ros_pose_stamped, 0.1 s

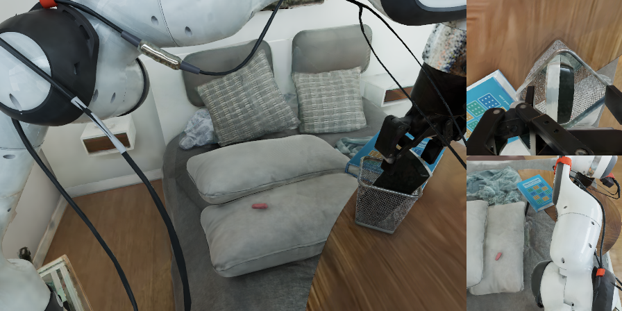R 589 -397 124, 9 16 -98, -91 41 -1, 75. Camera 134 -515 391, 53 67 -51, 76 -65 -7
pose: {position: {x: 0.5888, y: -0.3969, z: 0.1235}, orientation: {x: -0.540, y: 0.837, z: 0.043, w: 0.079}}
gripper: {position: 0.0748}

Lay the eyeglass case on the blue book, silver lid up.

pose: {position: {x: 0.5903, y: -0.4000, z: 0.1135}, orientation: {x: -0.537, y: 0.840, z: 0.038, w: 0.072}}
gripper: {position: 0.0744}
